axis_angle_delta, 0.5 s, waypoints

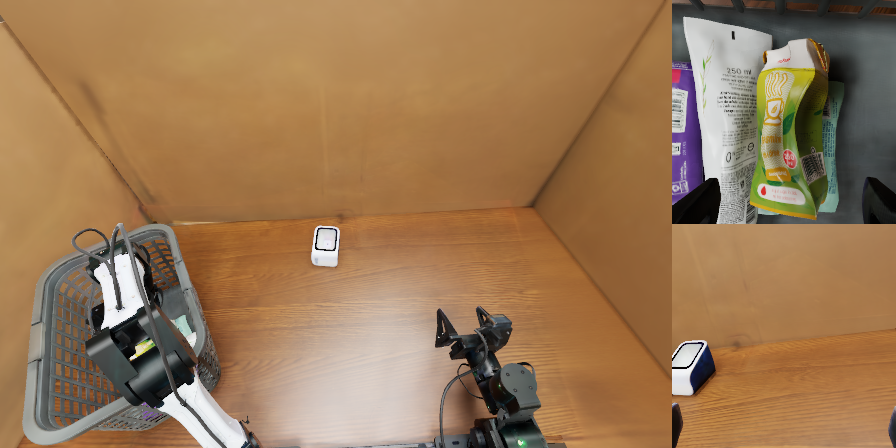R 245 -232 207, 100 9 -2, 9 -98 -18, 100. L 290 531 152, -18 29 -94, 86 52 0, 66. Camera -40 59 851, 67 -2 -74, -5 -100 -2

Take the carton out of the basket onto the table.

right position: 0.0 0.0 0.0
left position: -1.3 2.2 -7.8; rotation: -0.86 -0.38 -0.33 4.2; gripper: 6.6
